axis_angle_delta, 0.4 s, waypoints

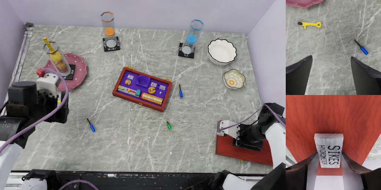R 174 -443 45, 3 -1 -100, 98 -19 4, 38. L 252 283 157, 63 -11 -77, -18 -98 0, 69. Camera 11 12 851, 40 -4 -92, 1 -100 5

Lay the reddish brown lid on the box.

right position: 3.1 4.6 2.4; rotation: 0.10 -0.13 -0.99 2.7; gripper: 2.2
left position: 0.0 0.0 0.3; rotation: -0.16 -0.94 0.30 0.4; gripper: 7.0
